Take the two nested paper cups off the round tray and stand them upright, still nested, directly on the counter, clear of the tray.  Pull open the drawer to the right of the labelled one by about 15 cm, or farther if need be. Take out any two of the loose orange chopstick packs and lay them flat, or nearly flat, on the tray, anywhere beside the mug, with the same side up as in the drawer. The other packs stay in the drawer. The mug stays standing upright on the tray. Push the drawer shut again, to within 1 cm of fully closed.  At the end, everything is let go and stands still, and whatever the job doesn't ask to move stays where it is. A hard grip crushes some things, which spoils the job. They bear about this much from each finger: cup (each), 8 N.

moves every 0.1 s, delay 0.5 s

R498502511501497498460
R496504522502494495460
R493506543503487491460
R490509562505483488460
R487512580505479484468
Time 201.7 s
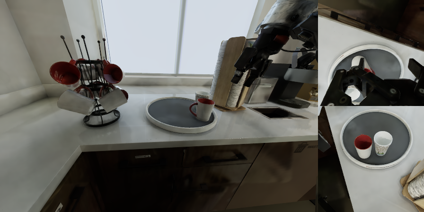C525 R571520340474596505412479457084e654436239

R485515592505476482477
R483520597505474481486
R483523598505474480494
R486527588504476482500
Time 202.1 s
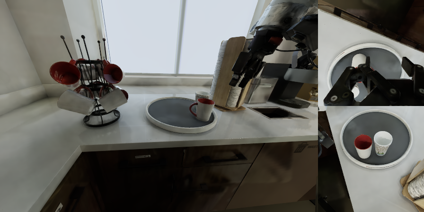C525 R571521344478597506415484451059e651434244

R488529577504478483500
R492524559503483486500
R495517546502487489500
R498507530502492493500
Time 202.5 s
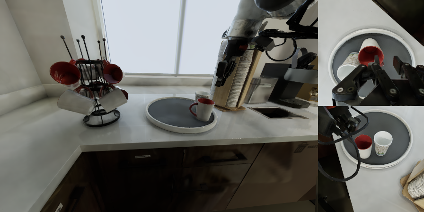C525 R567525367492599509427501432032e637432263

R500499519501495496500
R503495511501497497500
R504493507501498498500
R506494505
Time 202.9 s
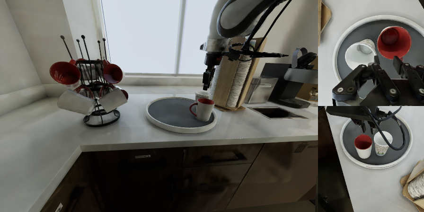C525 R563534387505599513443513419031e624435282

R506495504
R505496503
R504497501
R502499500
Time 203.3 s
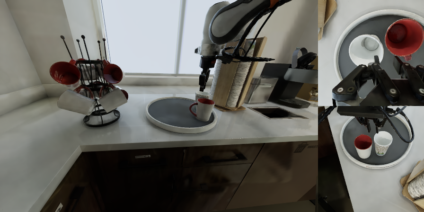C525 R561537392507599514448516416031e621438287

hold
hold
hold
R499507497
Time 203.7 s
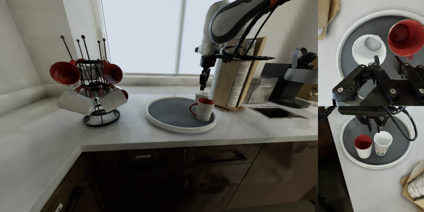C525 R562535393508599515449517416031e621438287

R498514495
R499524497
R500533499
R500538502
R500540504
R501535505
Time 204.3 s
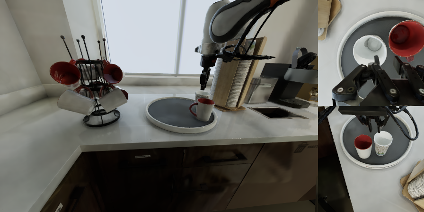C525 R563535393509599515449517416031e621438287

R500528505502501502500
R500519502502501502475
R501518500501501501475
R501518499501501501478
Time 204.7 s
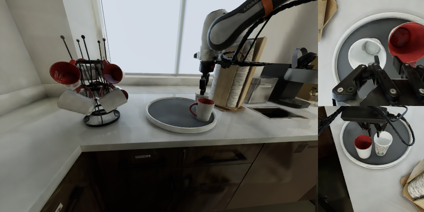C525 R563543392511599513450516415031e619439289

R501518499501501501487
R501517499501501501495
R501517499
R502516498
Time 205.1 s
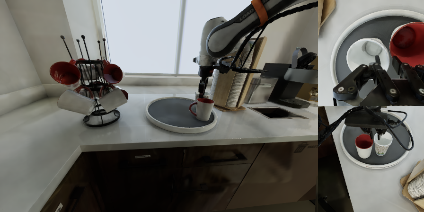C525 R563547394510599514450517415024e618440291

R502516497
R502516496
R502516496
R502516496
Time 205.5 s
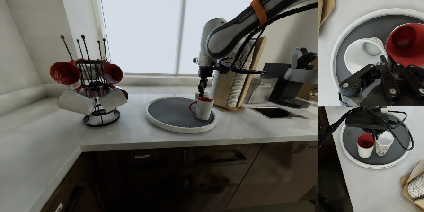C525 R563548394510599514450517415006e618440291

R502516496
R502516497502502499500
R503516497505502498500
R503516497507502496500
R502515495509502495500
R501513493509502495500
R501511491508502496500
R502506491506502497500
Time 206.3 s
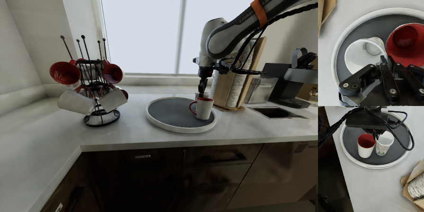C525 R563548395510598516450519415006e618440291

R503500492505502499500
R503490494503502500500
R504480495503502501500
R503474496502501501500
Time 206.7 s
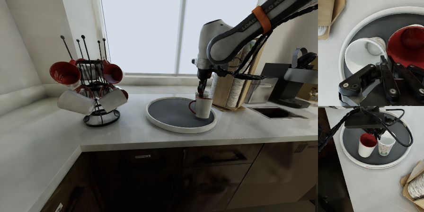C525 R564548397516595525452530417006e617440291

R503470496
R503475495
R502481495
R501487495
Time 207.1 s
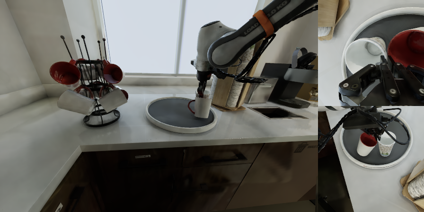C525 R564549397519594529453535419006e617440290

R500490495
R500492495
R499494496
R499497497
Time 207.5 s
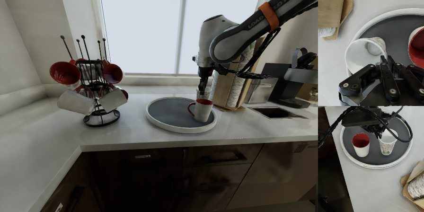C525 R565544398519593530452536420006e619439289

R500500498
R500502498
R500502498
R500502498
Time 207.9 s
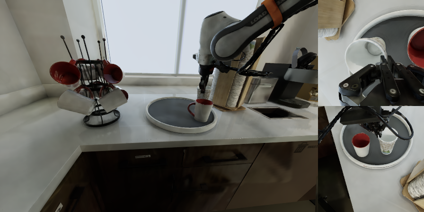C525 R565541397519593530452536420006e619438287

R499502498
hold
hold
hold
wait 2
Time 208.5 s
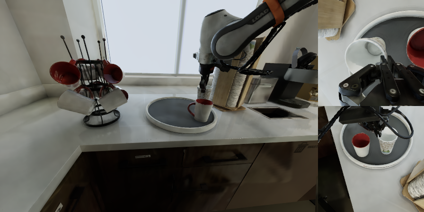C525 R565541397519593530452536420006e620438287

hold
R506499499
R513498498
R526497495
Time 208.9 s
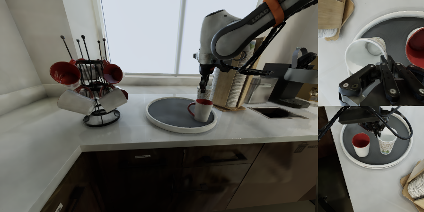C525 R565541396519594530452535420006e620438287

R537496493
R548496487
R554496482
R556497474
R556498469503499502500
R555499465503499501500
R554499463504498501500
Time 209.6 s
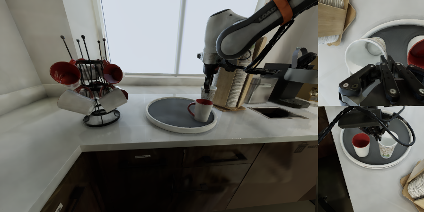C525 R572541395520594529452535420006e623436284

R550501465504498500500
R546503467503498500500
R536511476502498501500
R526518484501498502500
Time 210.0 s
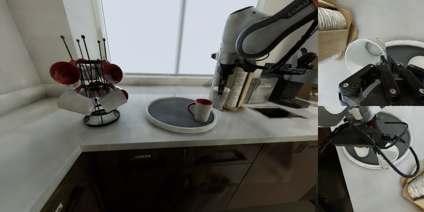C525 R589541387519594527450533420006e632433275

R516523495500498502500
R509526502499498502500
R504522507499499502500
R501520509499499502500
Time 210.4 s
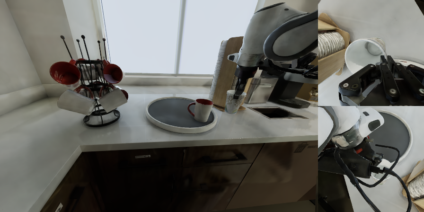C525 R603543376519595526450532419006e640431264

R499518511
R499516511499500502500
R499511511
R499507511
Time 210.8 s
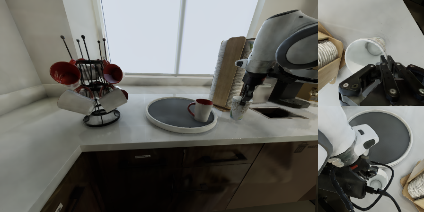C525 R608549371516596523450528418006e643431261

R499503511
R498501511
R498501511
R498501511
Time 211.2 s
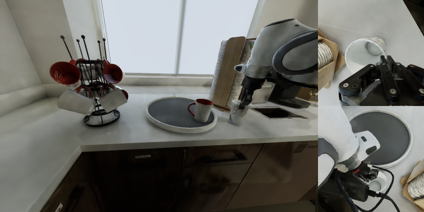C525 R608554371514597521450525417006e642431264

R499501510
R500500509
R501500507
R501500504
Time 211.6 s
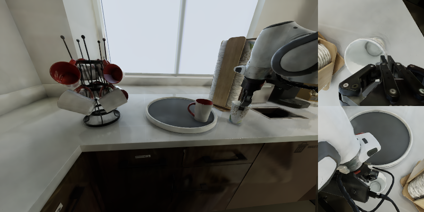C525 R608555371514597520450525417006e641431265

hold
hold
hold
hold
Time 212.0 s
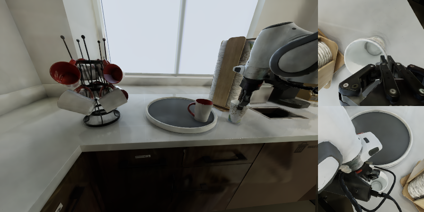C525 R608555373513597522450525417006e641432266

R500499499500499500524
R500499499500499500524
R500499499500500500521
R500499499500500500513
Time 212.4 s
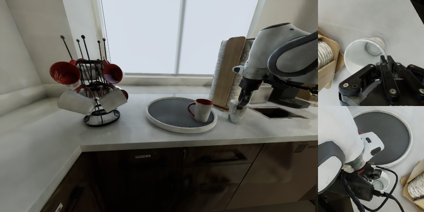C525 R608556374514597522450525418006e640432267

hold
hold
hold
hold
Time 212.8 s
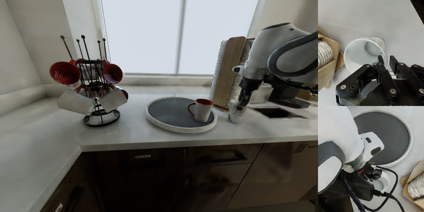C525 R608556374514597522450525417021e640432267

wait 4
R499489496
R497478494
R494459488
R492443482
R477445467502497497500
R463454452505494494500
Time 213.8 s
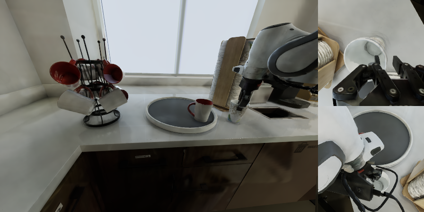C525 R608555374513597522450525417030e640432267

R453478438507491492489
R450497430508491490489
R462522430510491489492
R473539434511491488500
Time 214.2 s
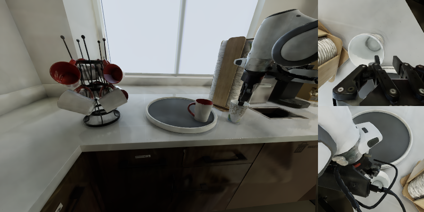C525 R606545372513597523450526417030e643431260

R482553441512491489500
R483560447512490490500
R484568457512489491500
R483575465512489492500
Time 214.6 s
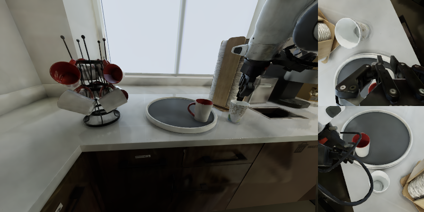C525 R589537356516594530461534414019e647433249

R484580477511489492500
R485584486508490493500
R486588494506490494500
R484591500505491495500
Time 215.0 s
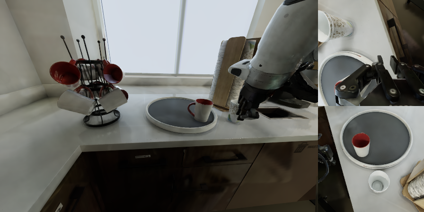C525 R582552337523588541475547415019e644433246

R483586505505492495500
R482582507505493495500
R482567507505495497500
R483554506505496498500
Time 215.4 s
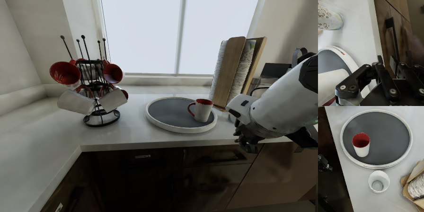C525 R580572329526578557492560421019e630432257

R486535505504498499500
R489520506504498500500
R491509507504498501500
R493503507504498502500
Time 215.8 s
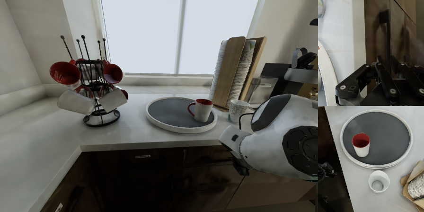C525 R579594329526574563504564423019e613439282

R495501507504498502500
R496501506504499502500
R497502505504499501500
R498502502
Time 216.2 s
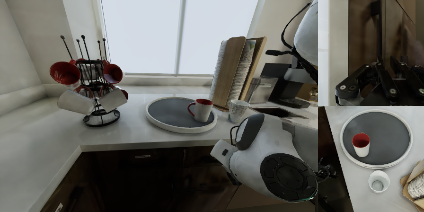C525 R577604329527573563507564423019e605447295

R499503501
R500502500
hold
hold
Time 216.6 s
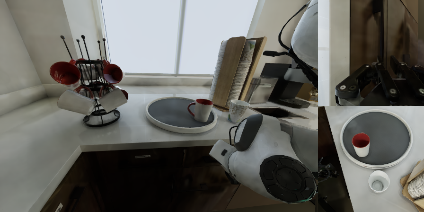C525 R576604330526572565507565425019e604448295

hold
hold
hold
R502505505
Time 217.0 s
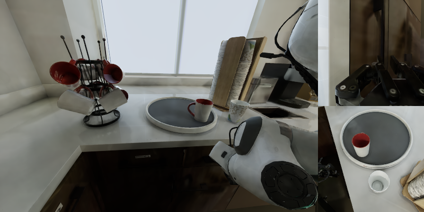C525 R575605330525571566507567426019e602449296

R504510509
R504511509
R505513509
R504514509
R504513509
R504512508
R503511507
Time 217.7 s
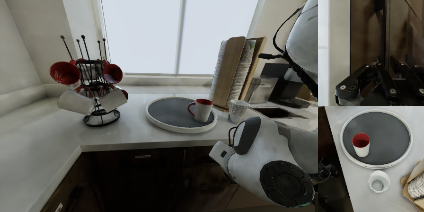C525 R576606332525570567508567426019e602449297

R503510507
R503509507
R503509507
R503507505
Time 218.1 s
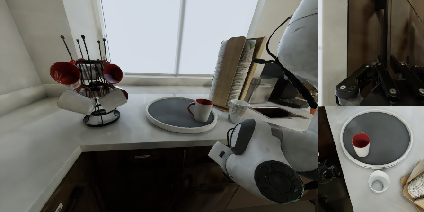C525 R577609335525570567508567426019e601452300

R502505503
R501503501
hold
hold
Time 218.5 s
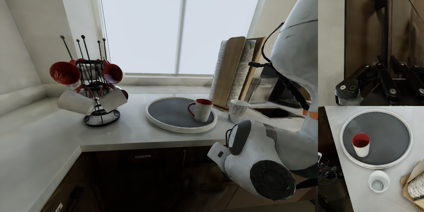C525 R578611337525570567508567426019e600454302

hold
hold
hold
hold
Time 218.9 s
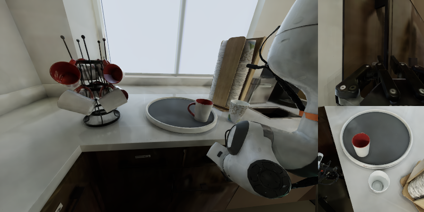C525 R578613338525570567508567426019e600455303

R498500498
R499500498
R499500499499500501481
R500500499499500501481
R500500499499500500484
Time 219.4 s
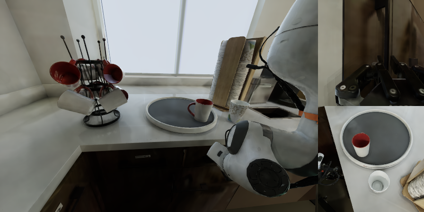C525 R579613338526570566507567426019e600455303

R501501498499500500490
R501501498499500500490
R501501498499500500490
hold
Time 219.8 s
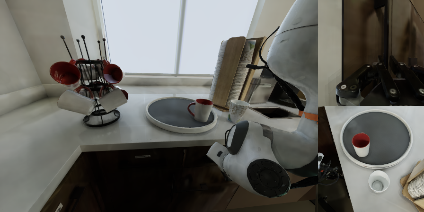C525 R578613338525570566507567426013e600455303

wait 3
R501501492
R502501486
R503501474
R504501462
R505501446
R507501434
R507500427
R508500424
R507500425
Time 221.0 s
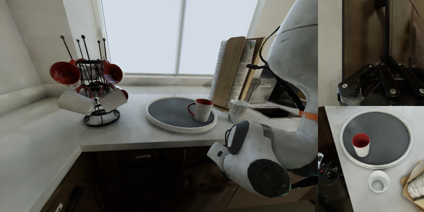C525 R578613337525570566507567426010e600455303

R507500428
R507500432
R506500436
R505500443
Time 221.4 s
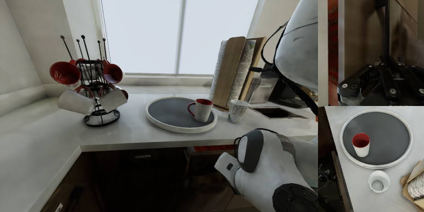C525 R579613323525571566507567426010e598454300

R505500449
R504500459
R503500468
R502500479
